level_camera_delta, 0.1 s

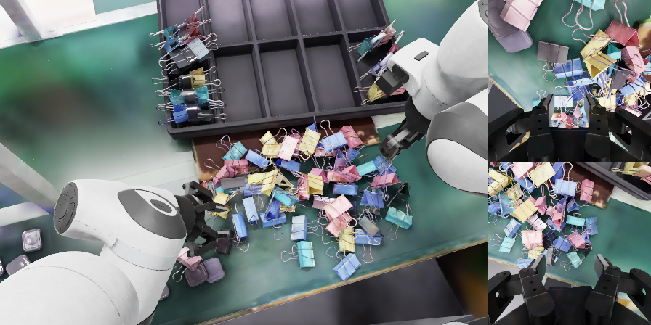R 277 681 309, 0 100 0, 81 0 58, 60. L -49 815 206, 57 81 15, -10 -11 99, 38. Camera 936, 0 93 37, 100 0 0

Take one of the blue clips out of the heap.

R500500500500500500499 L510513506493490497501
